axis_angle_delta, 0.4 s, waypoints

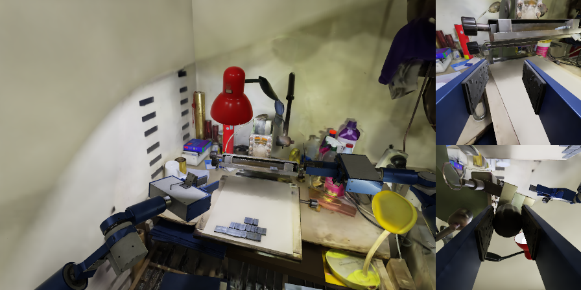R 676 -316 265, 33 94 -5, -94 33 -4, 30. L 656 8 227, 75 -63 -20, -64 -77 0, 40. Base. Camera 104 -2 608, 91 -3 -41, -3 -100 0

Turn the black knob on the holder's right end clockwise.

right position: 0.0 0.0 0.5; rotation: 0.51 -0.82 0.24 0.8; gripper: 4.2
left position: 0.0 0.0 0.0; rotation: -0.23 -0.97 -0.04 0.1; gripper: 4.0
base: 0.0 0.0 0.0
